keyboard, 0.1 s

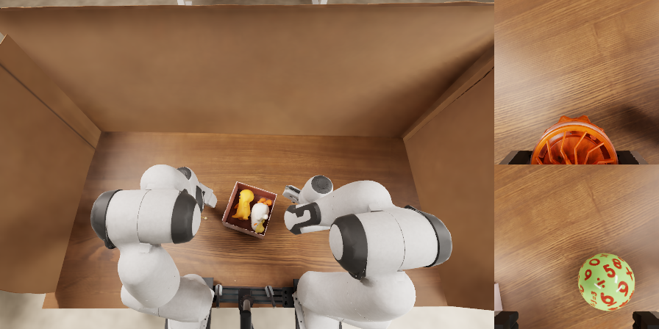R 230 1111 317, -3 100 3, 87 4 -49, 77. L -237 1137 353, 0 100 -1, 94 0 -35, 51. Camera 1223, -1 91 42, 100 1 0

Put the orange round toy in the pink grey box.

R> d4 f1 s1 L> x41
